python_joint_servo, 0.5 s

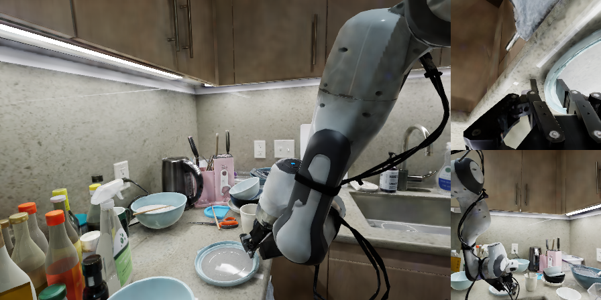R joints 29 31 -22 -134 0 189 35, 613 42 170, 45 -11 -89, 34 94 6, 31. Camera 172 470 585, 79 -59 -16, -60 -80 -4
arm.servo_j([0.509, 0.546, -0.390, -2.332, -0.003, 3.296, 0.605])
arm.gripper.move(0.031)

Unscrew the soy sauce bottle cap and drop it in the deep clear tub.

arm.servo_j([0.692, 0.402, -0.502, -2.342, -0.028, 3.135, 0.603])
arm.gripper.move(0.030)
